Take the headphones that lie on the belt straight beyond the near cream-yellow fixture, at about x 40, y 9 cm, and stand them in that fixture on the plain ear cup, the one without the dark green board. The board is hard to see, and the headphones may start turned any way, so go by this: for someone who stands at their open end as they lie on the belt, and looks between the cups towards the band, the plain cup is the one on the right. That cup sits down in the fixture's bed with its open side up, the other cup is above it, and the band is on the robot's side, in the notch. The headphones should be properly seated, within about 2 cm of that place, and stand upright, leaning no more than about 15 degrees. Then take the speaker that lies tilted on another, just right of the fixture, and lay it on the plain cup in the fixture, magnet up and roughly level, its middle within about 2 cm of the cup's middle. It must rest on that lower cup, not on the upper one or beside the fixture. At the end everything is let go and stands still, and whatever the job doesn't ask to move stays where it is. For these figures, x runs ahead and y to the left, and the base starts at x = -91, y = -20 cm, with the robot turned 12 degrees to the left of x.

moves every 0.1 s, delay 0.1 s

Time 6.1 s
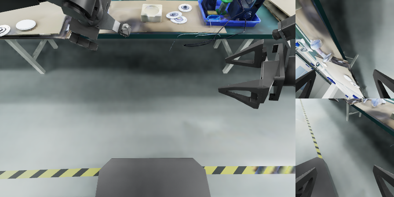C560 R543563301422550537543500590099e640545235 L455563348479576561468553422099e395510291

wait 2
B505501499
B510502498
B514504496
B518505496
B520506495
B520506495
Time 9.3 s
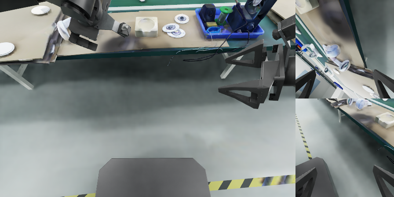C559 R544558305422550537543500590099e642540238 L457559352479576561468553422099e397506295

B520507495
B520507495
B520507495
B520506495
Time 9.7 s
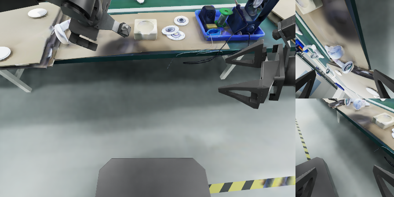C560 R548563304422550537543500590099e646544237 L461563350478576561468553422099e401510292

B520506495
B520506495
B520507495
B520507495
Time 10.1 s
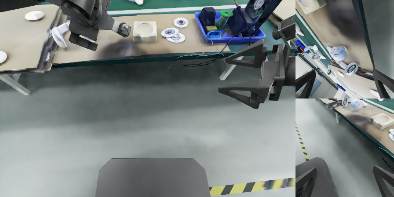C560 R548566304422550537543500591099e646548238 L461567350478576561468553422099e401513292

B520507494
B520506494
B520506495
B520506495
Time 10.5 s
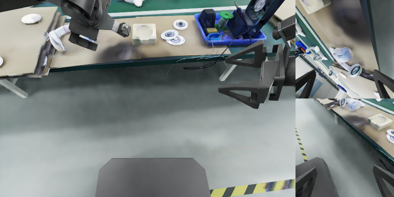C560 R546562304422550537543500590099e644544237 L459562351479576561468553422099e399509294

B520507495
B520507495
B519507495
B520506495
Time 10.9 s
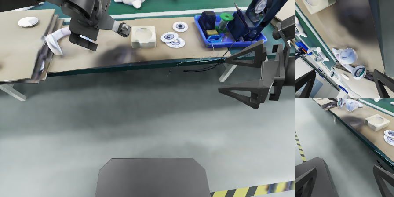C560 R546562306422550537542500591099e644544240 L459563352478576561469553422099e399509294

B519506495
B520506495
B520506494
B520507494
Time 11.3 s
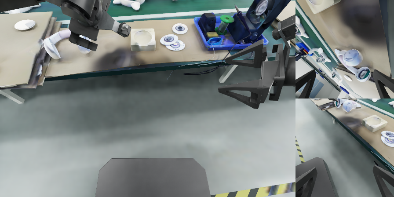C560 R544560302422550537543500590099e642542236 L457561348478576561468553422099e397508291

B520507495
B520507495
B520507495
B520506495
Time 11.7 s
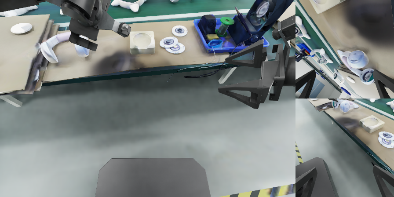C560 R544563304422550538544500590099e641545236 L457563351479576561467553422099e396510294

B520506495
B520506495
B520507495
B519507495
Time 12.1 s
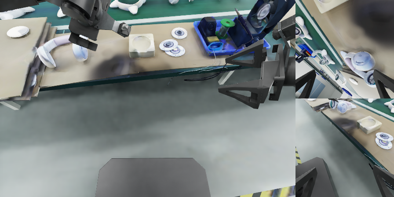C560 R546563306421550536542500591099e644545240 L458564351478576561469553422099e398510294

B519507495
B519507495
B520506495
B520506495
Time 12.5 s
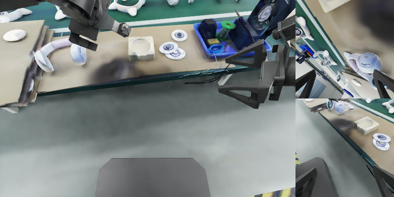C560 R544563307422550537543500590099e642545240 L457564353479576561468553422099e397510296

B520506494
B520507494
B520507495
B520507495
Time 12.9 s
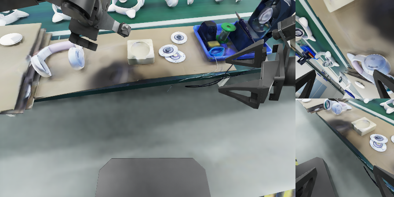C560 R549563302422550537543500590099e646545236 L461564348479576561468553422099e401510291

B520507495
B520506495
B520506495
B520506495
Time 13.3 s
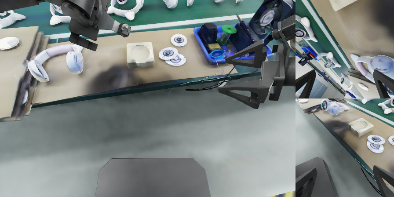C560 R547562304422550537542500591099e644544238 L459562350478576561469553422099e399509293

B520507495
B519507495
B519507494
B519507494
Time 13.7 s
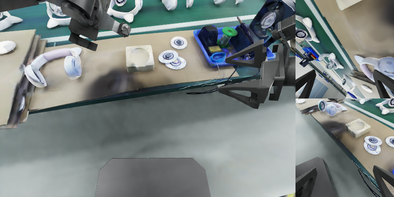C560 R542561308422550537543500590099e640543242 L455562354478576561468553422099e395509297

B520506495
B520506495
B520506495
B520507495
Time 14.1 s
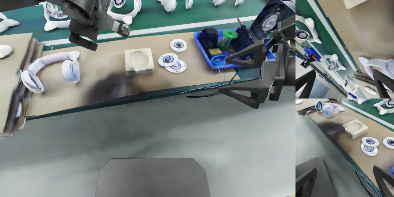C560 R540563307422550537543500590099e638545240 L453564354479576561468553422099e393511297

B520507495
B520507495
B520507495
B520507495
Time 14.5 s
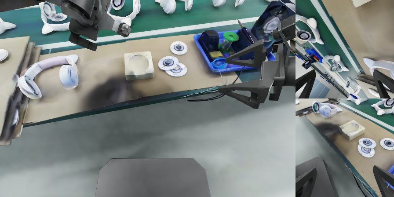C560 R547563306422550537543500590099e645545239 L460563352479576561468553422099e400510295

B520507495
B519506495
B519506494
B519506494
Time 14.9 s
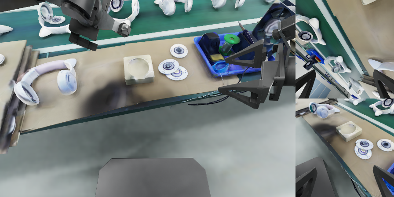C560 R546562303422550537542500591099e644544237 L458563349478576561469553422099e399509291

B519507494
B520507495
B520507495
B520507495
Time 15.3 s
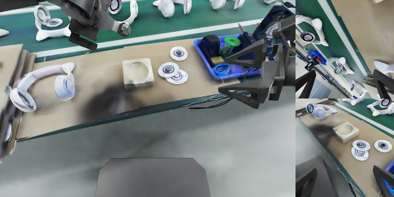C559 R547563303422550537543500590099e645545237 L460564349478576561468553422099e400510292

B520506495
B520506495
B520506495
B520507495
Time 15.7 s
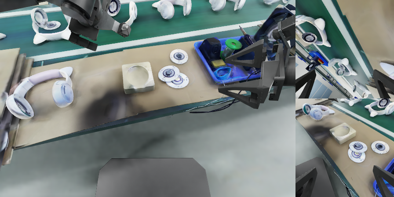C560 R549564306422550537543500590099e647546239 L462564352479576561468553422099e402511295

B520507495
B519507495
B519507495
B519507495
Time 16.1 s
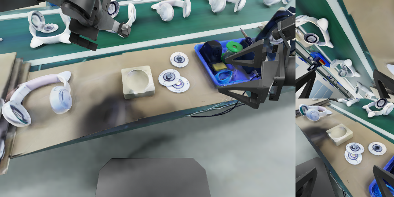C560 R547563302422550537543500590099e644545235 L460564349479576561468553422099e399510292

B520506495
B520506494
B520506494
B520506495
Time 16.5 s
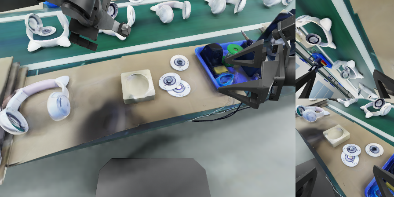C560 R544561303422550537543500590099e642543236 L457561350479576561468553422099e397508293

B520506495
B520507495
B520507495
B515505496
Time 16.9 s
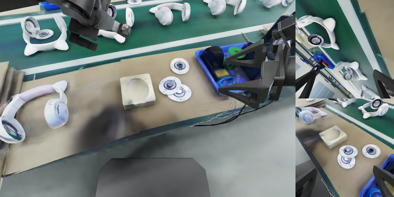C560 R547563305422550537543500590099e644545238 L459563351478576561468553422099e399510293

B510504498
B505503499
hold
hold
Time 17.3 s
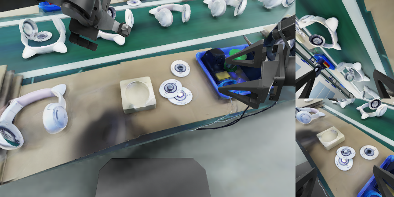C560 R544561304422550537542500591099e642543238 L456562350478576561468553422099e396508293

hold
L501502502499500500500e503499503
L503508508497500501500e509498507
L505516515494500503500e517497513
L508523524491500504500e527496520
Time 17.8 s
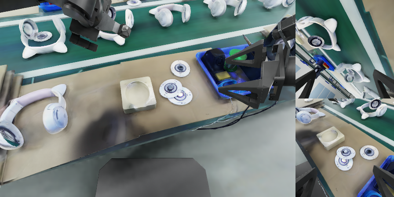C559 R550566307422550537543500590099e648548240 L463569355478579558467550420099e406512298

L508527529490500504500e534494523
L503528534490498505500e539492524
L499528535490497507500e545492524
L498524536490496507500e550492523
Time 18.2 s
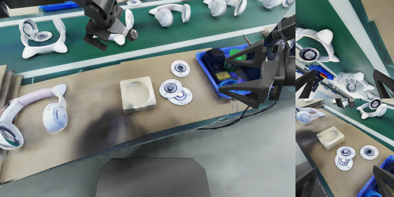C559 R550566307422550537543500590099e648548240 L467580364476585547462537415099e417511305

L496518536491495507500e552492521
L494510538494494507500e553491518
L493502536496494507500e552491514
L493495533498494506500e548492510
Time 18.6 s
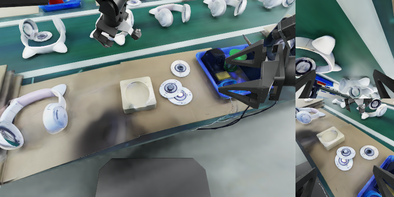C559 R550566307422550537543500590099e648548240 L467588375468588534462521410099e436508313

L494489529500494504500e543493507
L495486525501494504500e536494504
L497486519501495503500e529496503
L500490513502497501500e519498501
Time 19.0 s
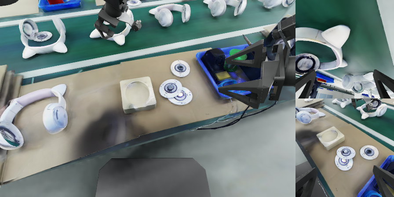C559 R550566307422550537543500590099e648548240 L465585384461587530467517407099e451505316

L499494507e508498500
L499497503
L501499502
L501499502
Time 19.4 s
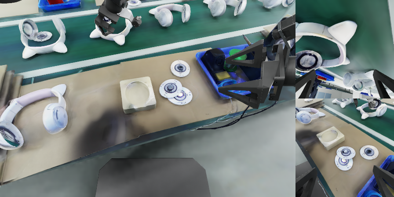C559 R550566307422550537543500590099e648548240 L465583386460587530468518407099e454505316

L501499501
L501499501
L501499501
hold
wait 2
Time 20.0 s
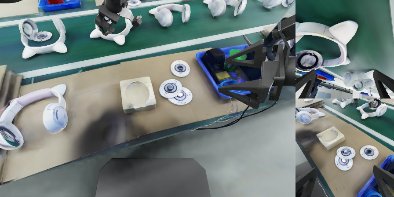C559 R550566307422550537543500590099e648548240 L465583386460586530468518407099e455505316

hold
hold
L497506503500500500460
L494513506500500500460
L489522509499500501464
